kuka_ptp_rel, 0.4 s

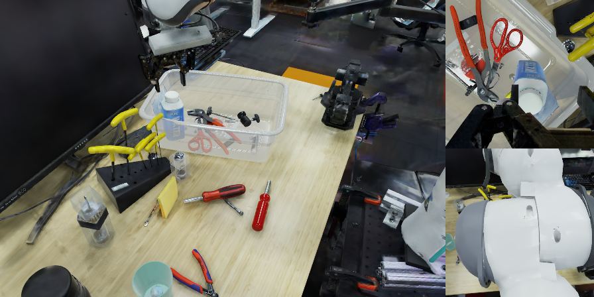R joints -12 29 5 -87 -2 119 35, 697 -102 215, 2 -2 -100, 68 73 0, 66. Camera 294 579 690, 26 -70 -67, -94 -35 0

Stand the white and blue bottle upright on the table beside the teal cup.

PTP_REL {A1 -1.02, A2 3.22, A3 -0.38, A4 5.37, A5 -0.22, A6 -2.27, A7 -1.41}
GRIP(66.1)
